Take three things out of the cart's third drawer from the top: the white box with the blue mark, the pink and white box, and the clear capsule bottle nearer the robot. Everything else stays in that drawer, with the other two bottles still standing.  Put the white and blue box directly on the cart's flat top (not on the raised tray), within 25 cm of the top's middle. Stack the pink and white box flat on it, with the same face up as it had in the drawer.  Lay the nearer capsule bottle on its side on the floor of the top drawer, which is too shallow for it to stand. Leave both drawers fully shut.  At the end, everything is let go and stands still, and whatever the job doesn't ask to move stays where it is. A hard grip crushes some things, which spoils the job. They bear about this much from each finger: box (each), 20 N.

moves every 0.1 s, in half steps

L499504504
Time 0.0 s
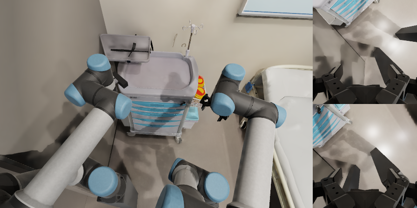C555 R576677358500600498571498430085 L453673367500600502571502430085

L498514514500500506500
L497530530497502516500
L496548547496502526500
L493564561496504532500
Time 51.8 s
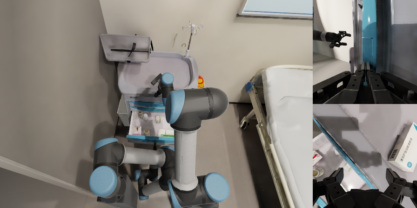C555 R516743444493592538564475572080 L508825378504443582502582557002

R465532399492436464500
R471530405492438466500
R477526413493442470500
R483520428495450475500
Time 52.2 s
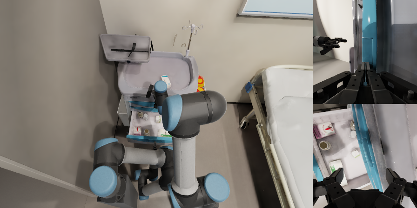C555 R512748429498595532531470590080 L508825378504443582502582557002

R488514444495462482500
R492508466497478489500
R496502486497490495500
hold
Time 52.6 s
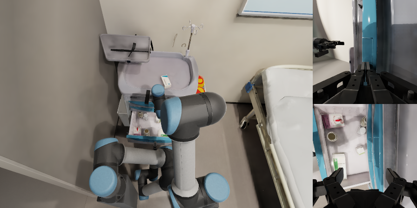C555 R510750421501595530513470595080 L508825378504443582502582557002

hold
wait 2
R500502500
R497508501498494499500
R493518502497486497500
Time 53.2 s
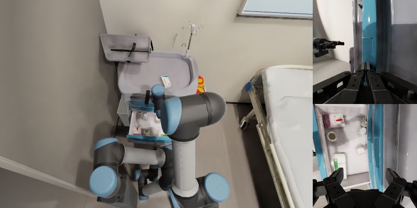C555 R509750421500596529510471595080 L508825378504443582502582557002

R489532501494478494500
R485544500490472491500
R481554500488464490500
R477562499486458491500
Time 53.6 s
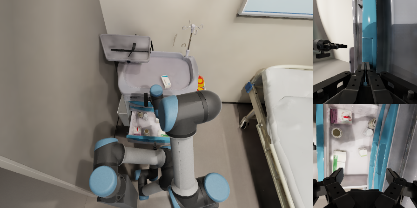C555 R507757422500597524491476597080 L508825378504443582502582557002

R476572497484452491500
R475578494482448490500
R473584493482444490500
R471588491482442490500
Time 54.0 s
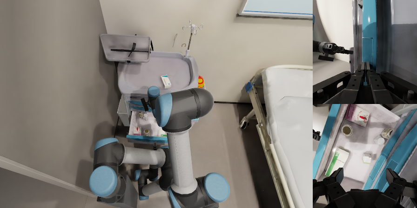C555 R502770421500599515459487590080 L508825378504443582502582557002

R471594487482440492500
R470598482479436493500
R471598478478436495500
R472598476480436498500
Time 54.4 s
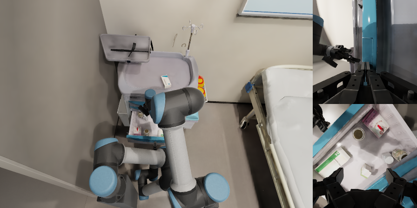C555 R497786419500600503427498568080 L508825378504443582502582557002

R473598473480436498500
R474598471479438500500
R477596467480440502500
R479592466480442504500
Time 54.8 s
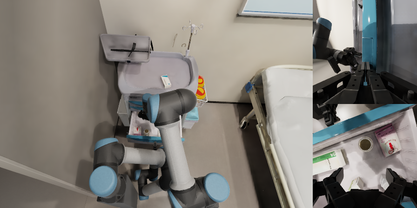C555 R493800415501600492408504540080 L508825378504443582502582557002

R482588465482444505500
R483580467482450503500
R486574466484456505500
R487566469486460506500
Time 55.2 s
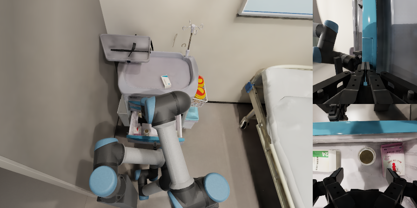C555 R490814409502598482400503505080 L508825378504443582502582557002

R490558472487466507500
R493548477491472503500
R495538482493480502500
R497526484495488503500
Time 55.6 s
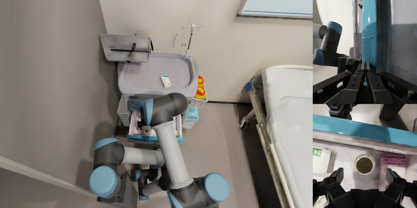C555 R489821406503597477401501489080 L508825378504443582502582557002

R499516489496494501500
R500510494
R501508496
R501508496
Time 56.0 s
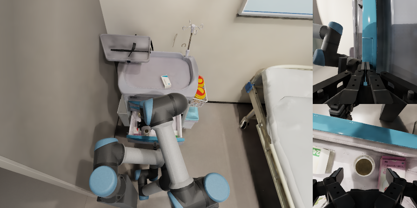C555 R489822405503597476401500487080 L508825378504443582502582557002

R501508496
R501506496
R501504498
hold
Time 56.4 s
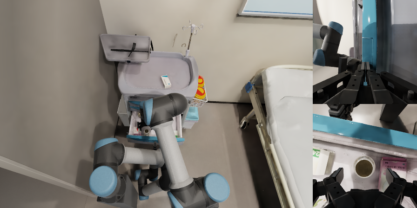C555 R489823405503597476401500487080 L508825378504443582502582557002

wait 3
R502528494
R505576485
R506598481
R502566486
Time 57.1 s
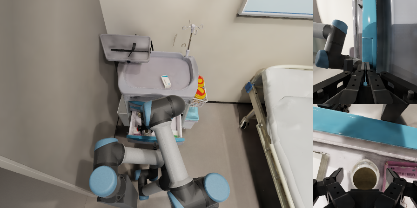C555 R490835402504597475401500487080 L508825378504443582502582557002

R499520497
hold
hold
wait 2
R499498502502500501460
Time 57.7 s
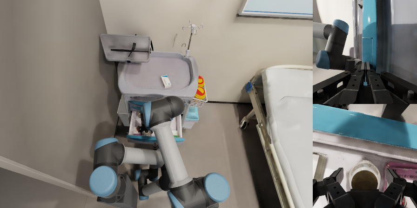C555 R489836402504597475401500487080 L508825378504443582502582557002

R499498502502500501460
R499498502502500501460
R499496502500502500460
R500494500500500500460
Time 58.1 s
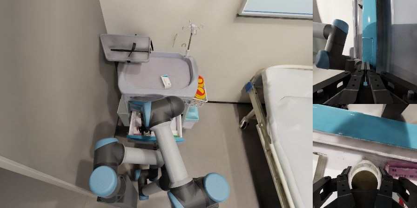C555 R489836402503597476401500487048 L508825378504443582502582557002

R500494500500500500460
R501486503500500500460
R503480505500500500460
R510482514
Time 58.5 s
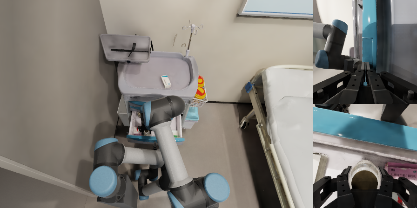C555 R490834402504597475401500487048 L508825378504443582502582557002

R519488521
R519494519
R519496519
R521498521
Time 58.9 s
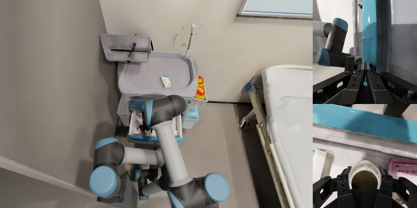C555 R492833404504597475401500487048 L508825378504443582502582557002

R527498527
R528500525
R528502525
R520504517
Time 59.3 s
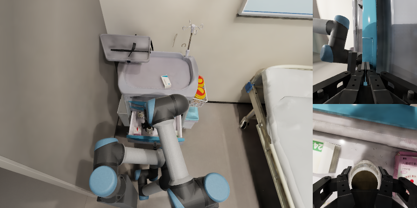C555 R496833410503597476401500487048 L508825378504443582502582557002

R520504515
R521506513
R524506516
R521506513
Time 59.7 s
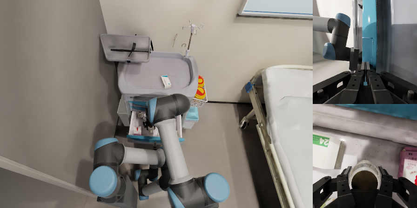C555 R499833412503597476401500487048 L508825378504443582502582557002

R519506512
R520506510
R518506510
R517506507
